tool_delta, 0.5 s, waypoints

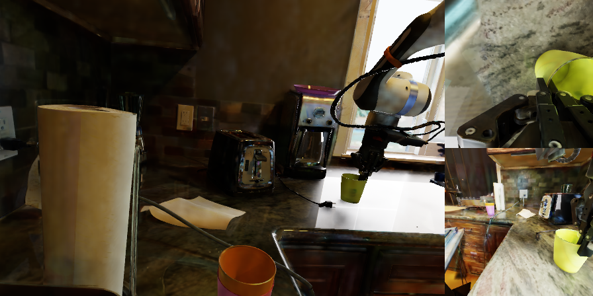R 495 235 775, -10 99 -2, -98 -10 -14, 4. Camera 314, 2 21 98, 100 -8 0

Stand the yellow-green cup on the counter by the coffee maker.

R496501500499500499496
